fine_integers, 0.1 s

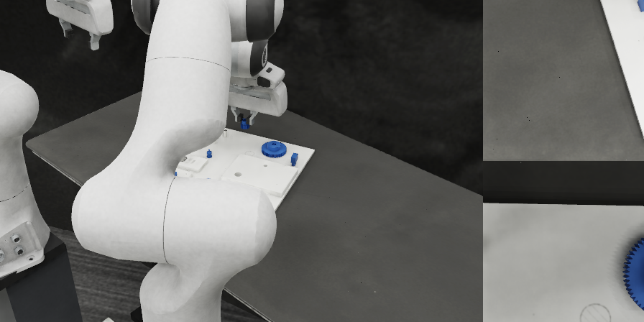R 565 128 99, 0 1 -100, 30 -95 -1, 14. L 324 400 305, -5 1 -100, -2 -100 -1, 78. Camera -382 -705 840, 62 55 -57, 66 -75 0
56535,12807,9876,-30936,-4826,13,1435,32416,40029,30521,-31300,287,739,7800

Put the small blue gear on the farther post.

57315,16718,10607,-31074,-4572,5,0,32402,40029,30518,-31298,287,740,7800
